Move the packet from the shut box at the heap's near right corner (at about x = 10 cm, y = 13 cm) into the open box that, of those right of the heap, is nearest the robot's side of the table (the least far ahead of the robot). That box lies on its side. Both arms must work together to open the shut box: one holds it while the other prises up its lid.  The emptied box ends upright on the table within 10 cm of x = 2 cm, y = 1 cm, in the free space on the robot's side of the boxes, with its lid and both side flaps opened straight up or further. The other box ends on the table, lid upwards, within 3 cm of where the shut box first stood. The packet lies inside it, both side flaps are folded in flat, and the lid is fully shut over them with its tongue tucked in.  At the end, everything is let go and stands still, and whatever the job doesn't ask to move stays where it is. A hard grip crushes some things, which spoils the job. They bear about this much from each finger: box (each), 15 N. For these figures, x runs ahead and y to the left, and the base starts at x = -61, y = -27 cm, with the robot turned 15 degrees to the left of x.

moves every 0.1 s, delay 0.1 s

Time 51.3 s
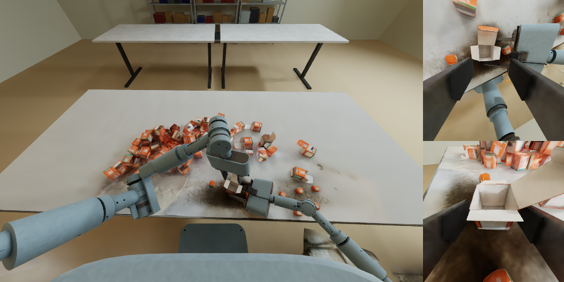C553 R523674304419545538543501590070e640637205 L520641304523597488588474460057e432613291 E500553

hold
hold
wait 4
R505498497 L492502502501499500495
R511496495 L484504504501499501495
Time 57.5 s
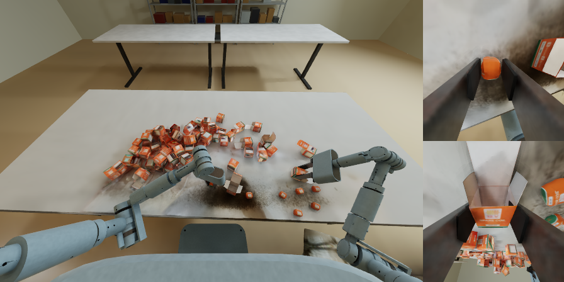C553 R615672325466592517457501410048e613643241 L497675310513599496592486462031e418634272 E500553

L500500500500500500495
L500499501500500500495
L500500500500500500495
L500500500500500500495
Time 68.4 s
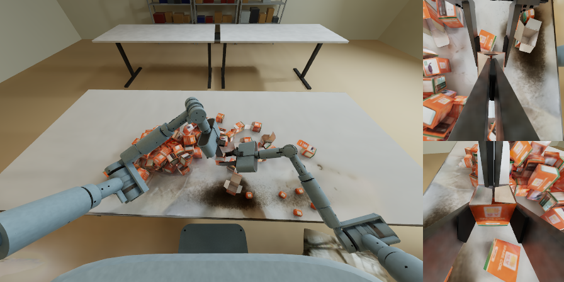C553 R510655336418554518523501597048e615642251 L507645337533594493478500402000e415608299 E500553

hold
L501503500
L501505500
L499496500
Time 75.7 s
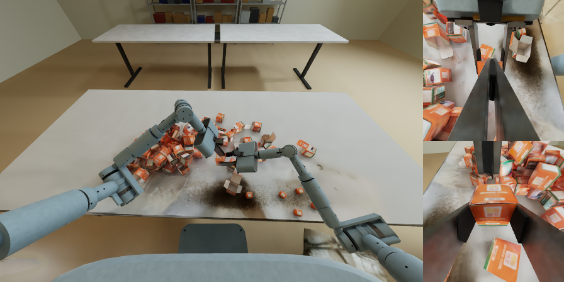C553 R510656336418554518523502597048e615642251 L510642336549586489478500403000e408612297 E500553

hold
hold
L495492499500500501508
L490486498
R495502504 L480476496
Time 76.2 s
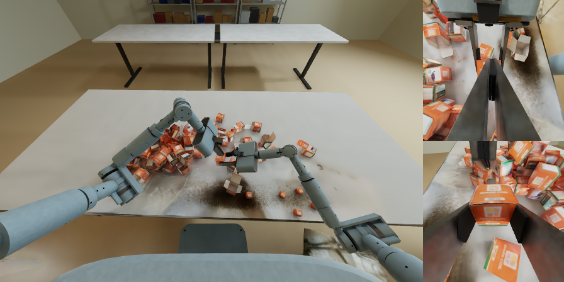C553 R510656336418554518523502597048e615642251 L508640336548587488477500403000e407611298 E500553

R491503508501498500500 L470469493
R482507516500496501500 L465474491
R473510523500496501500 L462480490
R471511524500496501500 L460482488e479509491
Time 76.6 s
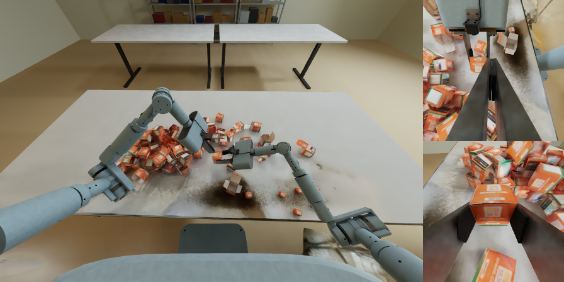C553 R505658341417553516519501598048e610641256 L495629332548587489477500403000e399610298 E500553

R472512523500496502500 L458483487e480510490
R479515516501497502500 L470487490
R486518508500498503500 L480492494
R492520503500500503500 L490496498
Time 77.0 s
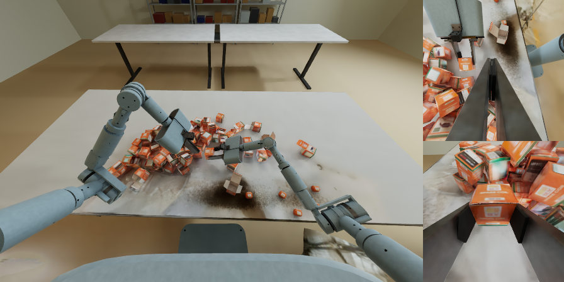C553 R495665350415551512514501599048e601639264 L480622328548587489478500403000e391612296 E500553

R495521501500500503500e488505491 L498499500
R498517499e490503493
R499510499 Le505504497
R499504500500500500519 Le506504497
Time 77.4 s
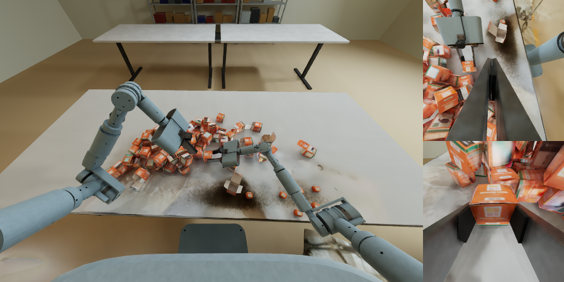C553 R493673350413548511513501599048e596640262 L478622327548587489478500402000e390612296 E500553

R499501500500500500519
R500501500500500500505
hold
hold
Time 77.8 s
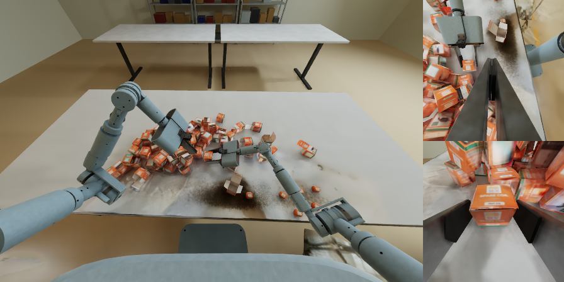C553 R492673350413548511513501599067e596640262 L478622327548587489478500402000e391613295 E500553

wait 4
R505496499
R510493499
R518485498
R525479497
R523469498
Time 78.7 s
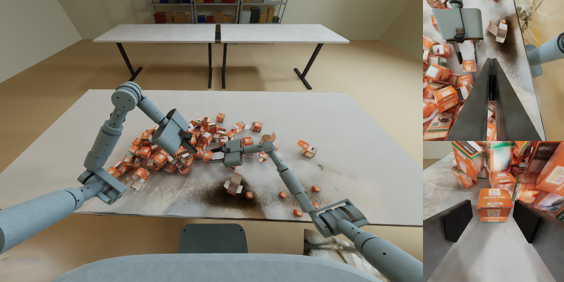C553 R497668349413548511513501599067e600640261 L478622327548587489478500402000e391613295 E500553

R519461498
R513469500
R508479501
R504490500
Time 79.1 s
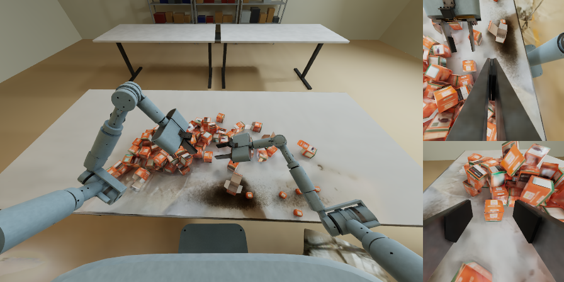C553 R504655348413548511513501599067e606639262 L478622327548587489478500402000e391613295 E500553

R501497501
hold
Re496502497
Re496502497
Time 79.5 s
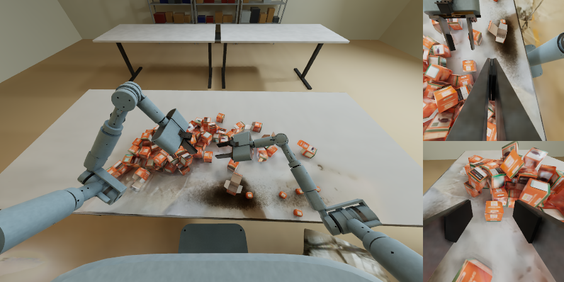C553 R505653348413548511513501599067e607639263 L478622327548587489478500402000e391613295 E500553

hold
hold
hold
hold
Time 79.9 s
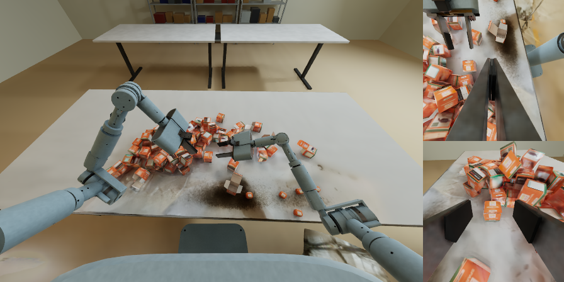C553 R505653349413548512514501599067e606639263 L478622327548587489478500402000e391613295 E500553

hold
hold
hold
hold
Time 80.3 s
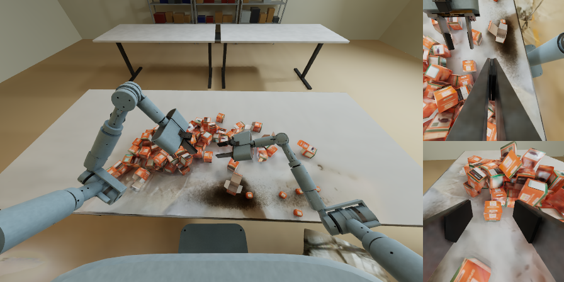C553 R505653349413548512514501599067e606639262 L478622327548587489478500402000e391613295 E500553

hold
hold
hold
hold
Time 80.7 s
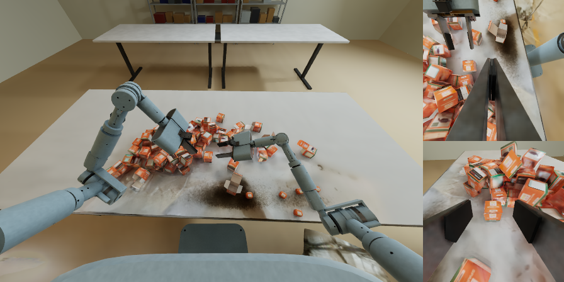C553 R505653349413548512514501599067e606639262 L478622327548587489478500402000e391613295 E500553

hold
hold
hold
hold
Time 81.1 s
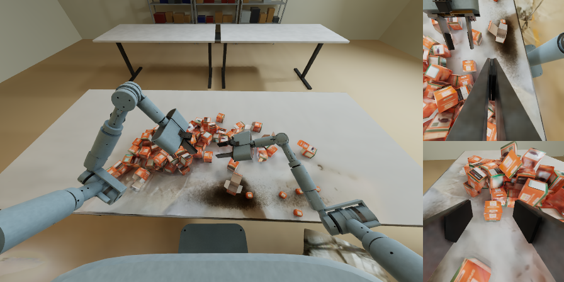C553 R505653349413548512514501599067e606639262 L478622327548587489478500402000e391613295 E500553

done
